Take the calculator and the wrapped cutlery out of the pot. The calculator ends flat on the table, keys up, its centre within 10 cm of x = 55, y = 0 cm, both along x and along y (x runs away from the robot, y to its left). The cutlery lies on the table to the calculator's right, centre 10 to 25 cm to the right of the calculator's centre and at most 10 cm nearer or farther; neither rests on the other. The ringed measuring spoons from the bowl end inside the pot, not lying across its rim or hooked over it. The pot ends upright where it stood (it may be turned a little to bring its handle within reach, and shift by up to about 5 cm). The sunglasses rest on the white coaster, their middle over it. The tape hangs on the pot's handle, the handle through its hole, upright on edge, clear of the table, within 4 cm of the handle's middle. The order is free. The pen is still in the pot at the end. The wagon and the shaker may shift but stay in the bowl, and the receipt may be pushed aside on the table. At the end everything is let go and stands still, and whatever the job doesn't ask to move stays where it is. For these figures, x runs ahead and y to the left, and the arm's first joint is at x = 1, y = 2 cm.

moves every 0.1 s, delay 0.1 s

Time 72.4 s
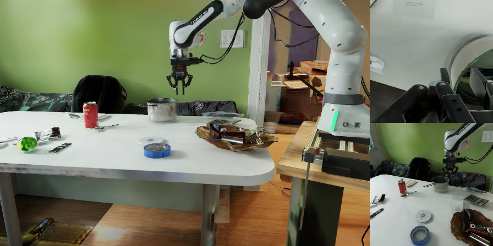C514 R494552594502600501402503482031e585440533

R529483465505504500500
R529483465505504500500
R529484464506504501500
R530486459506505501500
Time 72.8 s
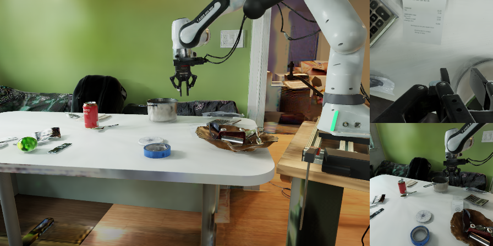C514 R499551583505600503401505484031e588431527

R525487467505504501500
R526487465505504501500
R527488465506504501500
R528490460506504501500
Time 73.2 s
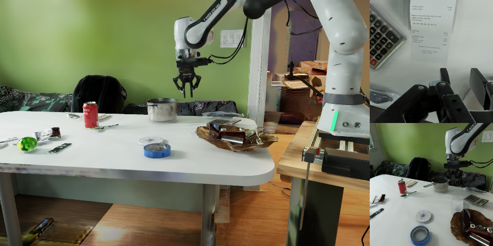C514 R504552572506600506401507485031e591426521

R524490469505504502500
R524490466505504502500
R526490466505504502500
R528491460505504502500
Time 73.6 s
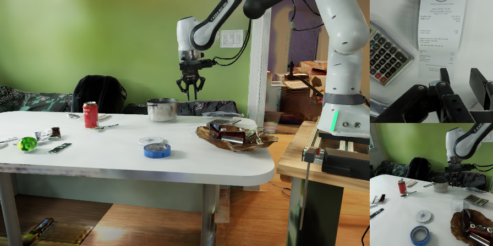C514 R508552562508599509401509487031e594422517

R523490469504504502500
R523490467504504503500
R524490466505504503500
R527492461505504502500
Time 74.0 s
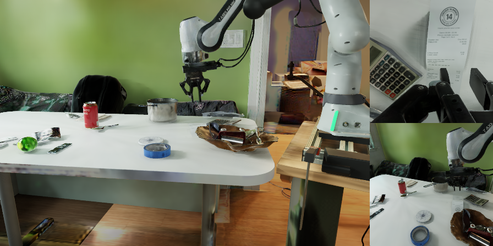C514 R513554551510599512401511489031e597419512

R523491469504504503500
R523491466504504503500
R523491465504504503500
R525493459504504503500
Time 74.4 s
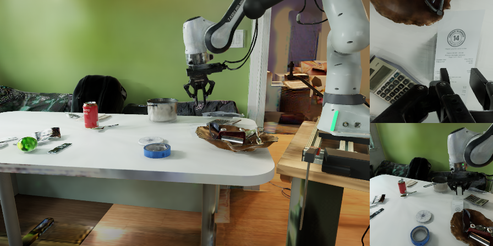C514 R517555542511598515401512490031e599416508

R521492468503504503500
R522492466503504503500
R522492465504504503500
R525493459504504503500
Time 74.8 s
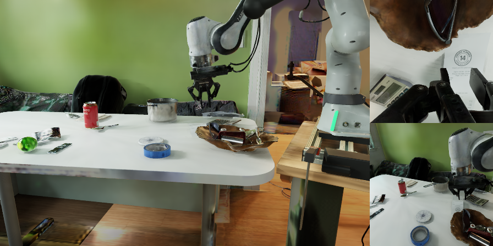C514 R522556531513598518401514493031e602414504

R521493467503503503500
R521492468503503503500
R520492473502503503500
R519492474502504503500
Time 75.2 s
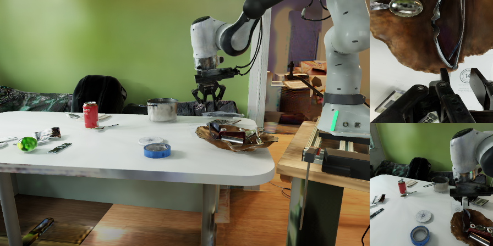C514 R526557520513597520401515494031e604413501

R518492476502504502500
R517492480502503502500
R515491485502503502500
R515491489502503502500
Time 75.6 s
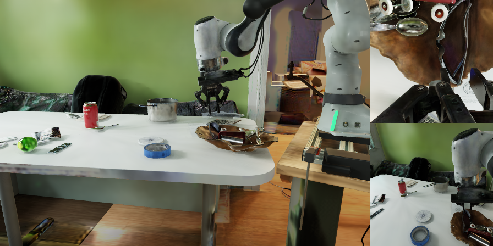C514 R528558513514597521401515495031e605412500

R514490491502503502500
R514490491502503502500
R514490491502502502500
R514490490502502502500
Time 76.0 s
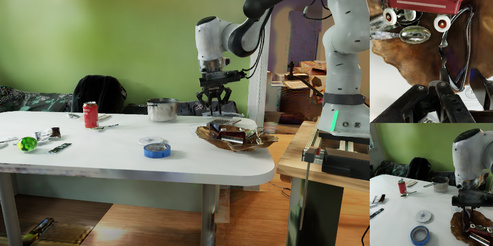C514 R529558510514597521401515496031e605412499

R514490491502502502500
R512490494502503502500
R511490497502503502500
R510489499502503502500
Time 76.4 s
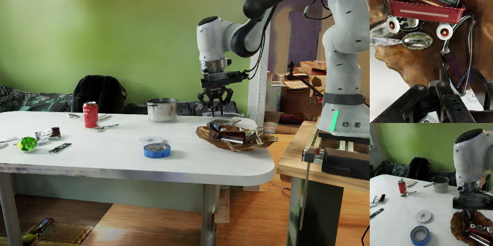C514 R530558508514597522401515496031e606412498

R510489500501502501500
R510489500
R510489500
R509490499
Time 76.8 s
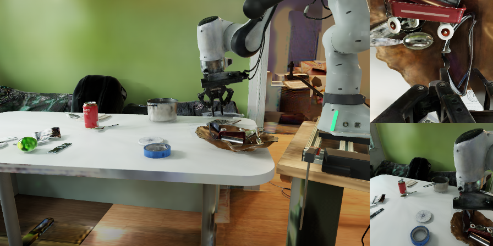C514 R531558508514596522401515497031e606412498

R507492499
R505495500
R502499501
hold
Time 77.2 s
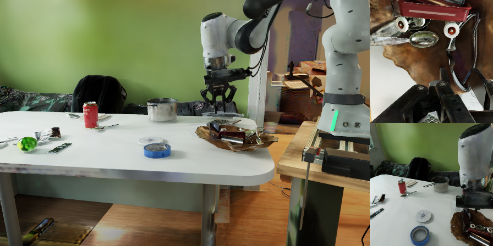C514 R533555507513596523401514498031e610410497

R499503500
R498503499
R498503498
R498503498
R498503499
R497503499
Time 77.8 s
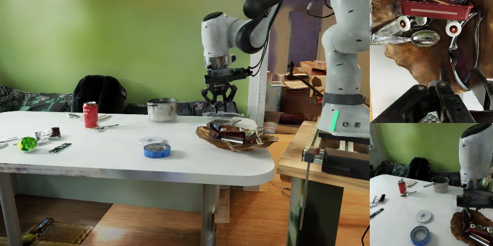C514 R534555508513596523401514499031e611410497

R497503500
R497502500
R496501500
R496501500
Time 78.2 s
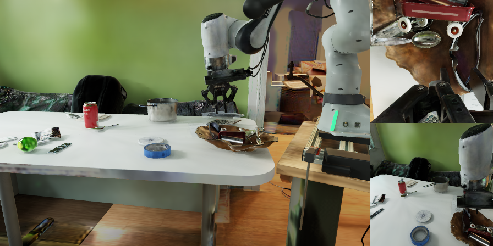C514 R534555507513596523401514499031e610410497

R496500500
R497500500
R498500500
hold
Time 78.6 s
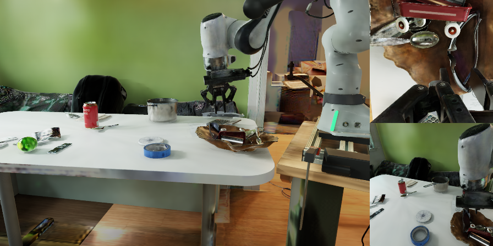C514 R533556507513596523401514499031e609410497

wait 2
R501507502
R502514504
R504528508
R505539511
R505534511501499501500
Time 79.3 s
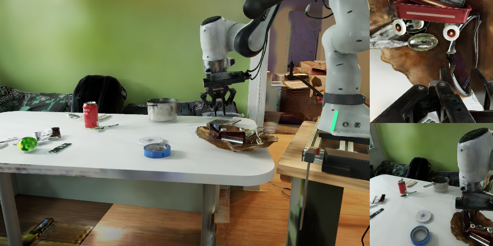C514 R533559508513597522401514499031e607412498

R506534511
R506530509
R505527509
R505522507
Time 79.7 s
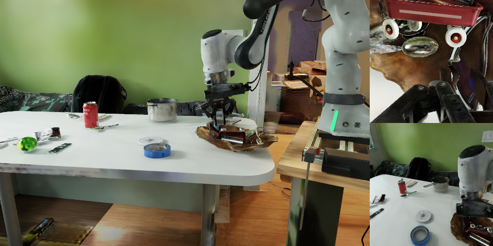C514 R534569511513597522401514497031e600415499

R504519506
R503515505
R502513505
R501511504
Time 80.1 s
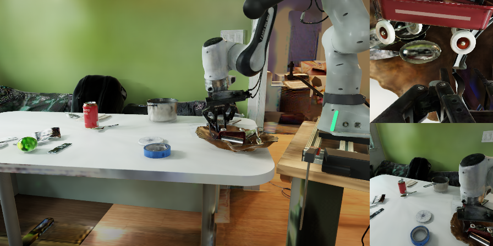C514 R535575512513597522401514497031e595418500

R501510504
R500508503
R500508503
R499508503
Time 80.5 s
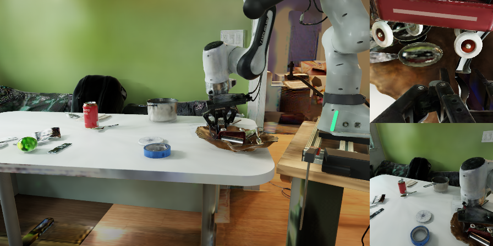C514 R536578513513597522401514497031e593419501

R499506503
R499504502
R499502501
hold
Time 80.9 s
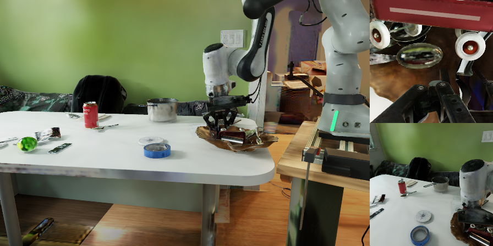C514 R536580514514597522401514497031e592420501

R499500500501500502470
R500500500501500501470
R501500500501500501472
R502500500500500500482
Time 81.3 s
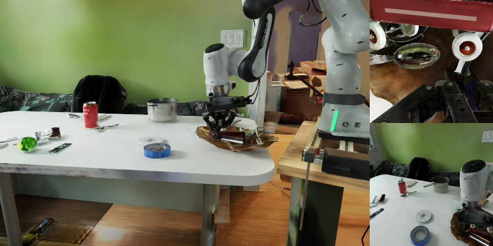C514 R535580514512597523401513498014e592420501

R502500500500500500492
R502500500500500500494
R502500500500500500494
R502500500500500500495
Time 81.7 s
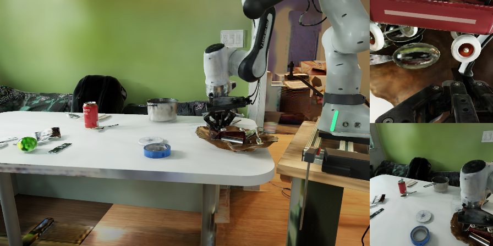C514 R535580514512597523401512498006e592420501

R502500500
R502500500
R502500500
R502500500
R502500500
R502500500
R502500500
R502500500
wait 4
R501497501
R500495502
R497488504
R493480507
R486467508499502500495
R479455507498503499495
R467450504497505499495
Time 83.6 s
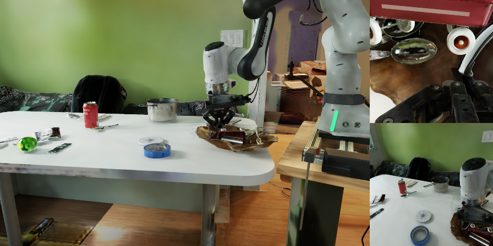C514 R534577515511597523401511500006e594419501

R457449500495507498495
R451461496494508498495
R449473494493508498495
R453485493493507498495
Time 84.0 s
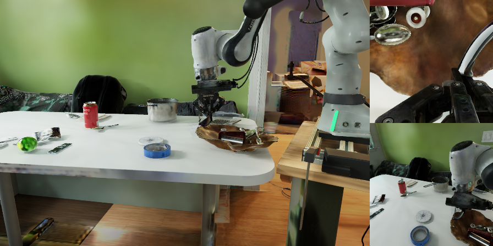C514 R523565516511597519401510508006e597417501

R452495492492508497495
R450501492492508496495
R448504491492508496495
R444504491491508497495
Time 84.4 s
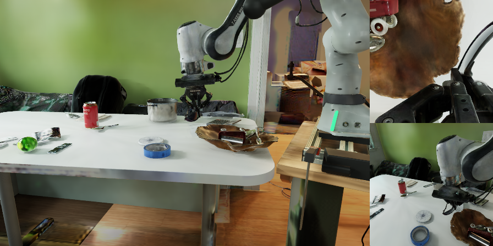C514 R511562515512598514402510517006e593420501

R443504489491508497495
R444503489491508497495
R443503489490509498495
R442504488490510498495
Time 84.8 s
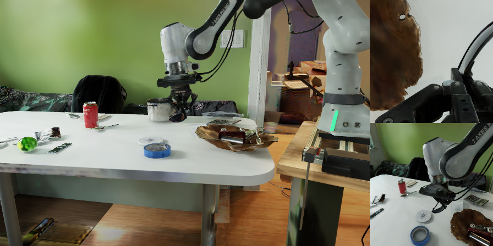C514 R497563513514599508404511525006e584428503

R445504488490509498495
R447511488491509498495
R448517488491509498495
R456518488492507498495
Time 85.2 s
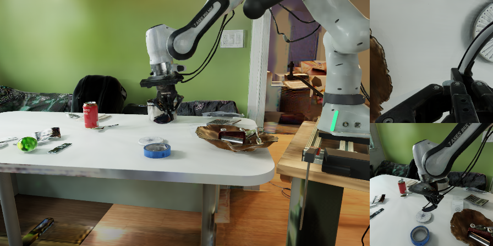C514 R484565512514599502406512532006e576437504

R463523489493506498495
R470524490493504498495
R475522490494504498495
R479517490494503498495
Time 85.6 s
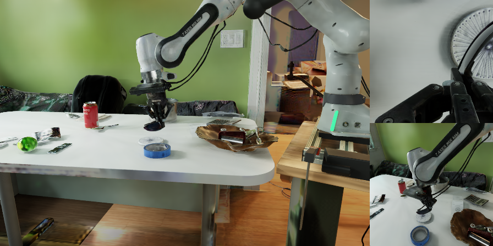C514 R475573511514599499408514536006e569447505

R482513490494502499495
R485509490495502499495
R488506490495502499495
R489505491495502499495
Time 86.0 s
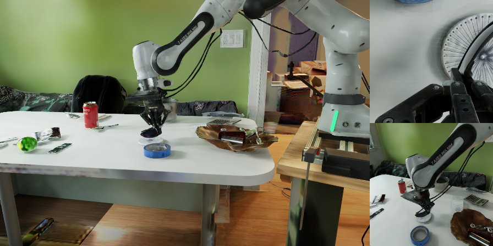C514 R472579511515599499408514536006e566453505

R489504491495502499495
R490503490495501499495
R491503490495501499495
R492503490495501499495
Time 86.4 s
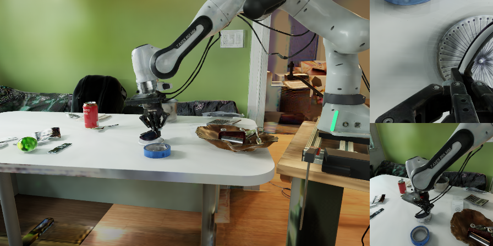C514 R472581511515599498408514537006e565456505

R492500491495501499495
R492498491495501499495
R493497491495501499495
R494497491495501499495
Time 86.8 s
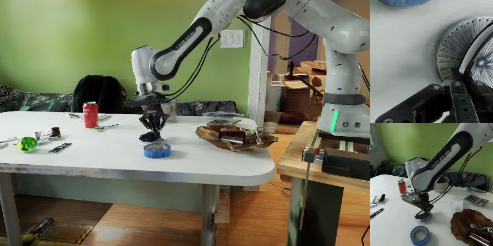C514 R471583511515599498408514537006e565457505

R494497490495501499495
R494497490495501499495
R494497492496501499495
R495497496
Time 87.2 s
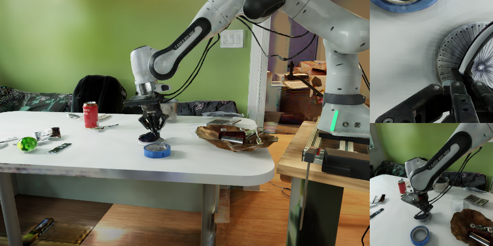C514 R471583510515599497409515537006e564458505

R497498499
R499498501
hold
hold
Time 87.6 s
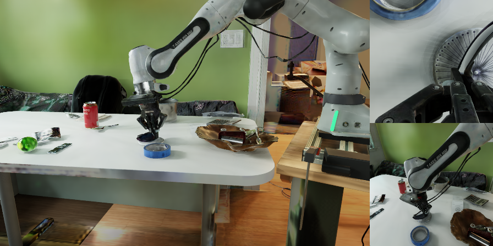C514 R469582509516599494409517538006e564460506

hold
hold
hold
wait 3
R501500500500500500515
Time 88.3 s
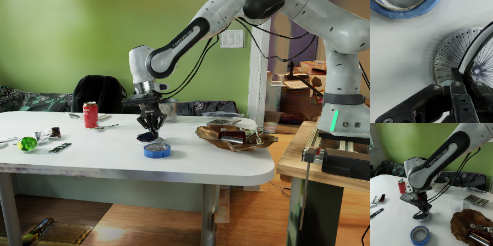C514 R469582509516599494409517537006e564460506

R501500500500500500515
R501500500500500500514
R501500500500500500511
hold
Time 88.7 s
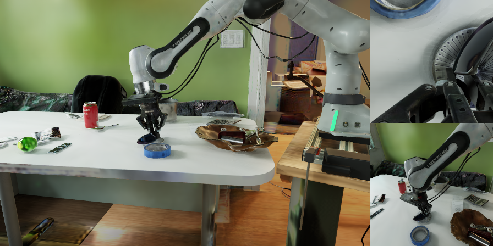C514 R469582509516599494409517537020e564460506

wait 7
R500496501
R499492501
R498482502
R496473502
R497465503
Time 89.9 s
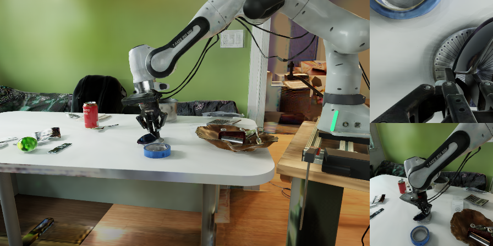C514 R469581509515599494409517537020e564459506

R497460503
R509460503502503499530
R520462503503506499530
R535468503504510499528
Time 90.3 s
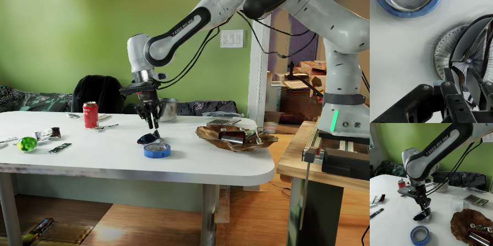C514 R468571509515599494409516537027e566453506

R547472502505513498519
R551476501506515499510
R554479500506516499500
R555482499507516500500
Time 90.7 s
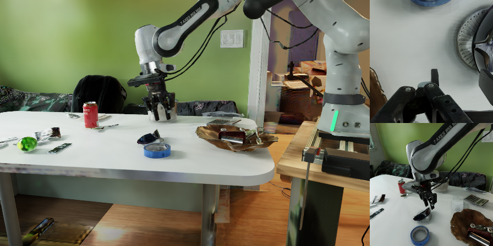C514 R479563509518598495413518547051e573442505

R555483499507517500500
R555486499507517501500
R555489499507517501500
R555491499507516501500
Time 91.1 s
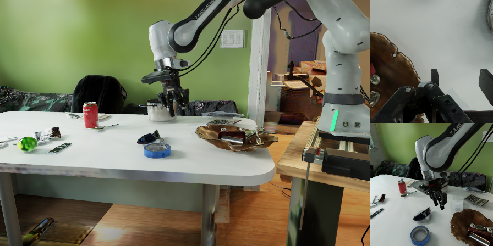C514 R494560509520598497421518559051e581430503

R539493499506512502500
R538494499506512502500
R539494499506513502500
R544495499507515502500
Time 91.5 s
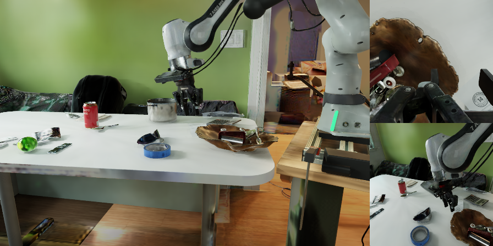C514 R507559509521598499429516569051e589423501

R534495500506512502500
R535494500506512502500
R537494501507512502500
R543494501507514502500
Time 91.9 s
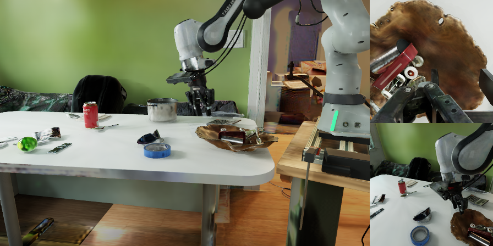C514 R519559508522597499438515577051e595418500

R532494501507510503500
R534494501507510503500
R536494501507511503500
R542494502508513502500
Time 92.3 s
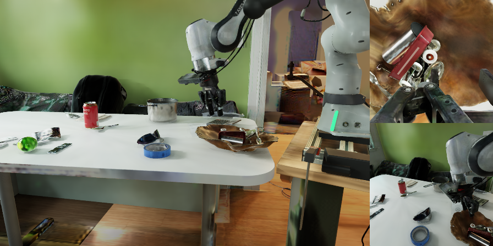C514 R531559507524597500447512584051e602414499

R531494502507510502500
R532494502507511503500
R534494501507512503500
R539495502508513503500
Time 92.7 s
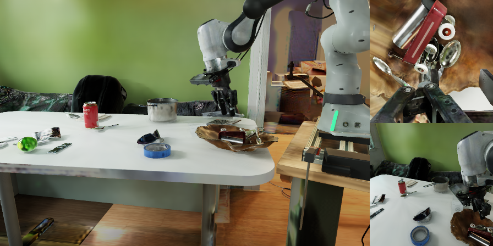C514 R543559507526597502457510590051e609411499

R529494502506510503500
R527494501506509503500
R523493501506508503500
R521494502506508503500
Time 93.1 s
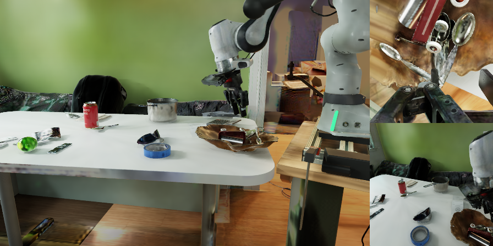C514 R554559507527596503467507594051e616408499

R518495502505507504500
R513495502505506504500
R509495502505505504500
R505496503505504504500
